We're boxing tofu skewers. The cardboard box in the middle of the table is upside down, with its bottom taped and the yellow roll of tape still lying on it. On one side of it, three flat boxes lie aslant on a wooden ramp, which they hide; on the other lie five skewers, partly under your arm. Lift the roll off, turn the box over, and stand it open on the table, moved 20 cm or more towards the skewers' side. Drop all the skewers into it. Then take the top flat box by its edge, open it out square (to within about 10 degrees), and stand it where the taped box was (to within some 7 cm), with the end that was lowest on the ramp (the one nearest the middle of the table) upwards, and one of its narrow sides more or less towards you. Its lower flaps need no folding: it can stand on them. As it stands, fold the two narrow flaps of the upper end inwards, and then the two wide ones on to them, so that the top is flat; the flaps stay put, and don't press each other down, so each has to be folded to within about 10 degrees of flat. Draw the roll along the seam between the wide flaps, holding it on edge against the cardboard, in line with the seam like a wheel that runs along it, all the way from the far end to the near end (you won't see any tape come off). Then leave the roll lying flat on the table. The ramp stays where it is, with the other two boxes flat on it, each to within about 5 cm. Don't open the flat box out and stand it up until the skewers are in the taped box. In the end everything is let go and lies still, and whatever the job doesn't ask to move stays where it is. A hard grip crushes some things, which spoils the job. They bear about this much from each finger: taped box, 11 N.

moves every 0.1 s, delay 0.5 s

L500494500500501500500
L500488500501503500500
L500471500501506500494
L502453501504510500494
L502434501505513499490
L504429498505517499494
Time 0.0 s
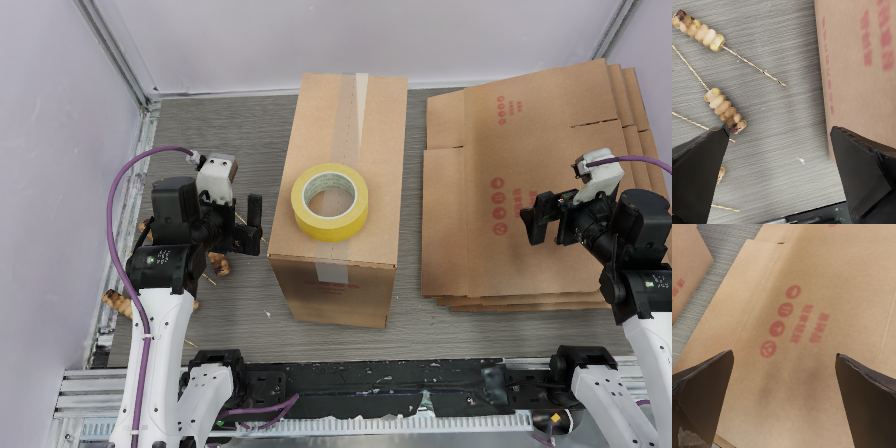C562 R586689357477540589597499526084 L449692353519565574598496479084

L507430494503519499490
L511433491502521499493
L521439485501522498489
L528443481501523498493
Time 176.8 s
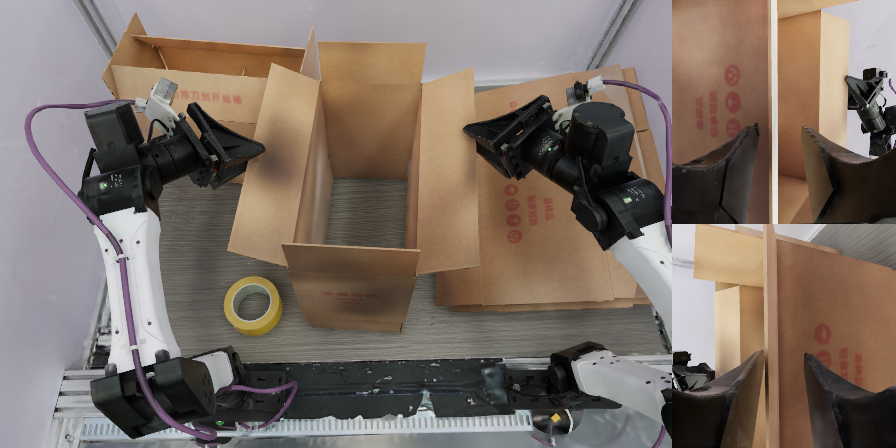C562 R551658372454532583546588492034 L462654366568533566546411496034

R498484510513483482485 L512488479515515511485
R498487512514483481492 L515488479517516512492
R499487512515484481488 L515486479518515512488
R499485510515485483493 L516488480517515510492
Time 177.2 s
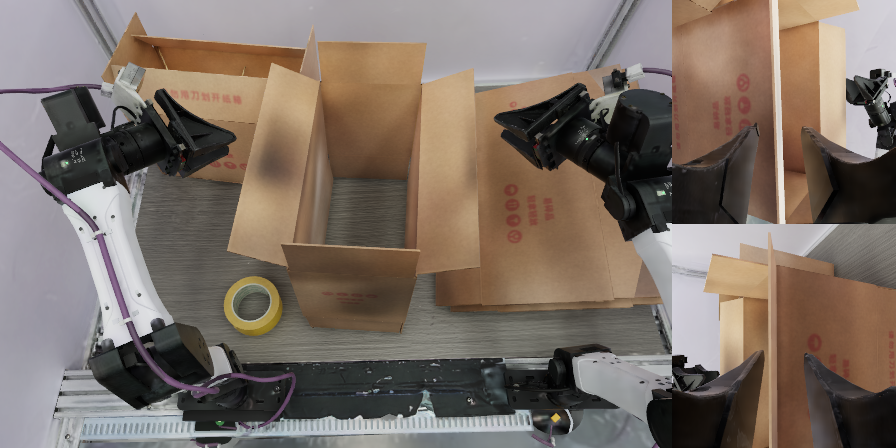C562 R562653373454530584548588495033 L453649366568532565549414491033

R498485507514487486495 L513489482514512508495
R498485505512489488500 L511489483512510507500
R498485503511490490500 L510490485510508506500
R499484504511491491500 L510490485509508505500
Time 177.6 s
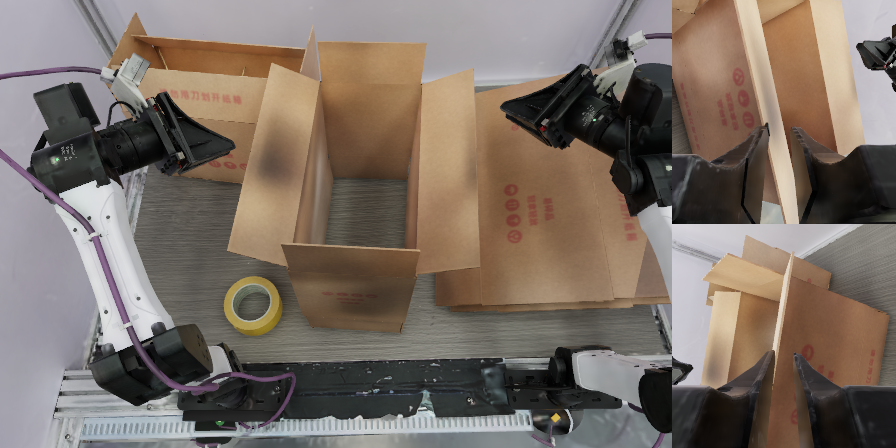C562 R563649377449528581558581509017 L455645362572530562555421474017

R499485503510492491500 L509491486508507504500
R499487502509493493500 L508492488507506503500
R498487503508493493491 L507492488507506503491
R499487503508493494491 L508492488507506503491
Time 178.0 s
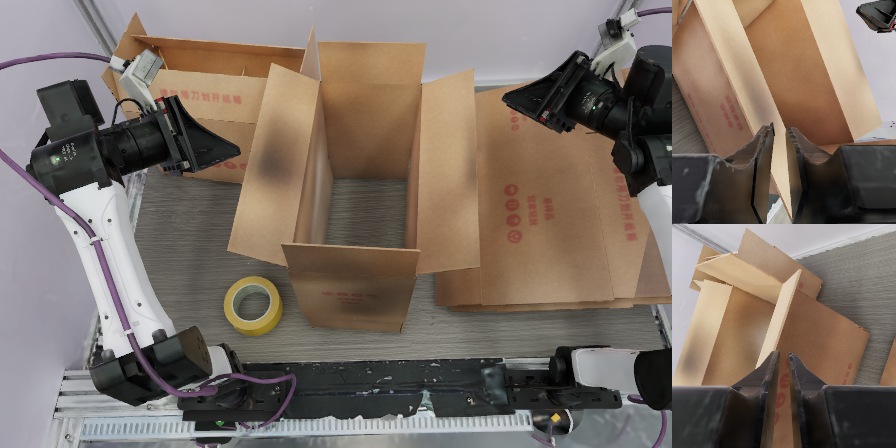C562 R563647382444526579567570524010 L459643359577528557558433455009

R499487502507495495500 L507493489505505502500
R498489499506496496500 L505494491503503501500
R497489497505496498500 L504495492
R497488497504497498500 L503496493
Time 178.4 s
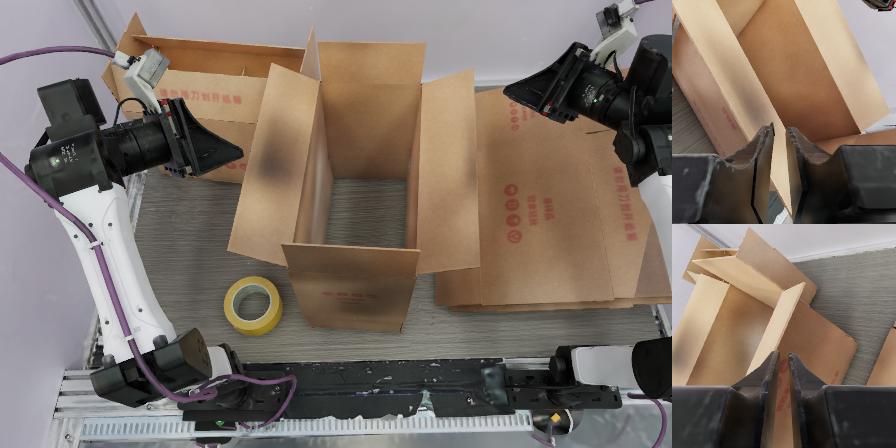C562 R564646384442525578571563532007 L461641357579527555559439446006

R497488497504497499500 L503496493
R497489497503497499500 L503496494
R497490497503497499500 L502497495
R498494498 L502498496
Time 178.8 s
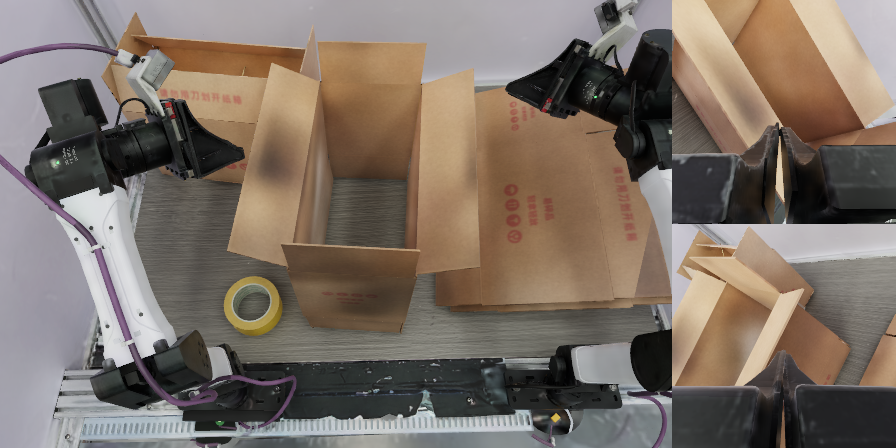C562 R564646385441525577572559536000 L462640355580526554558444441000

R499500498 L501500498
R499504499
R500505500
R500504500
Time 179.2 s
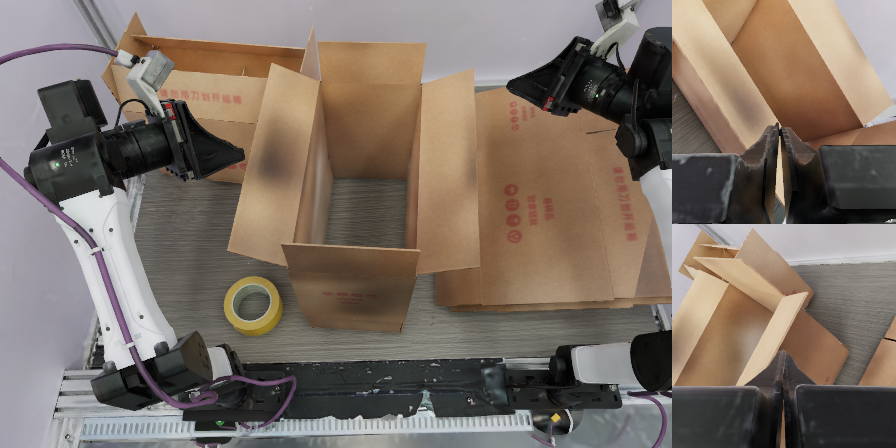C562 R564643385440523577572557539000 L462639355580526554558444441000

R500504500
R500503500
hold
hold
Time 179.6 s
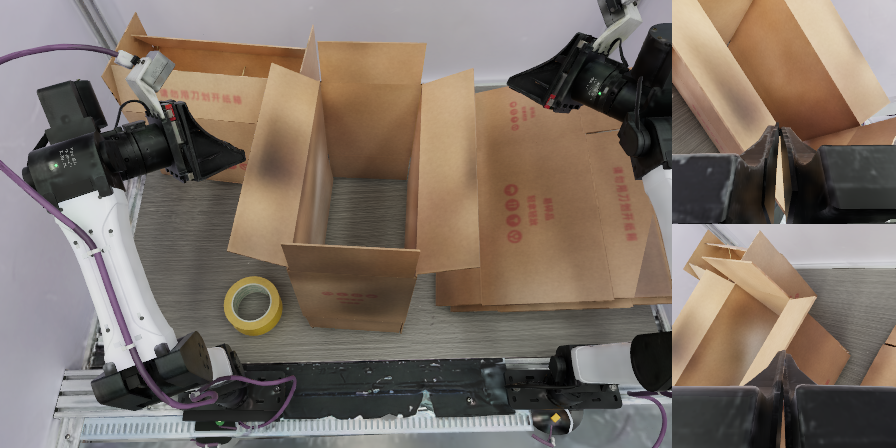C562 R563642385439521576572556542000 L463639354581526553557444441000

hold
hold
hold
R498501505502499499500 L504499496502502502500
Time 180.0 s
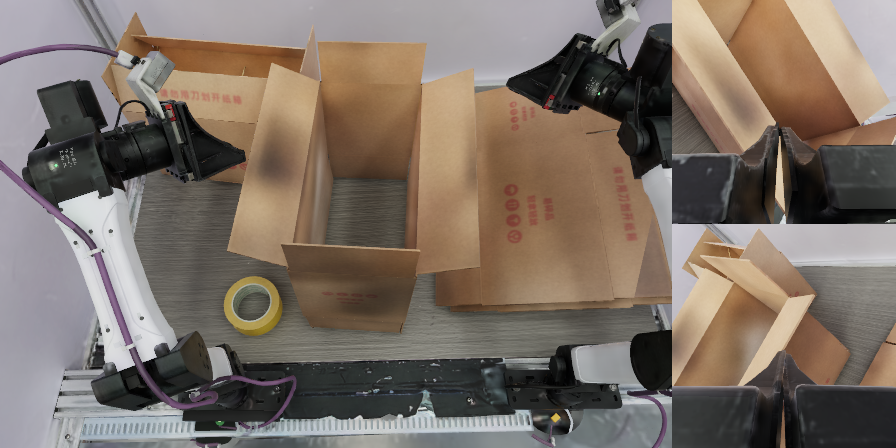C562 R563642385439522576572556541000 L463639354581526553557444441000

R495501510504498497500 L507498490504504503500
R490502521508495492500 L515496479510509506500
R486500531514493489500 L522494469514512509500
R480496538519491486500 L527492460518516510500
R478495539522490485500 L529491456520517511500
R485490528519493488500 L519495469515511508500
R485488528521493488500 L518497472514511507500
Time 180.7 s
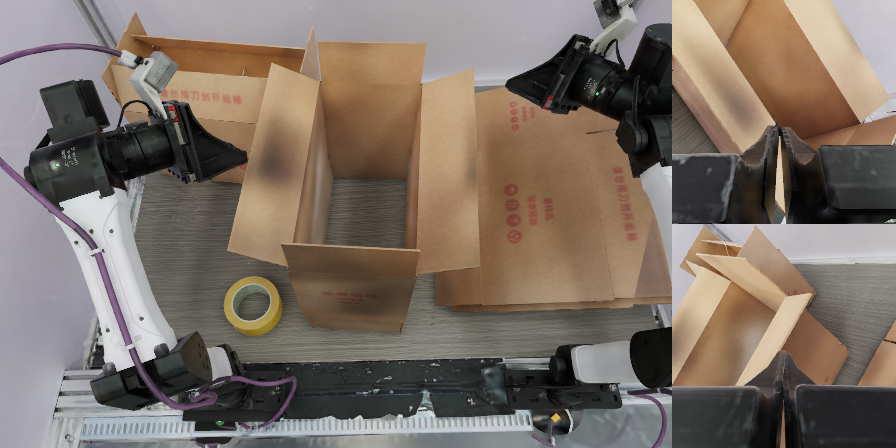C562 R563644386439524576572556541000 L464639353582526552557445438000

R484487529522493488500 L518499473514511507500
R486485524519494490500 L514502482510509506500
R483490528519493490500 L516503480512510507500
R483493531520493489500 L516503480514509508500
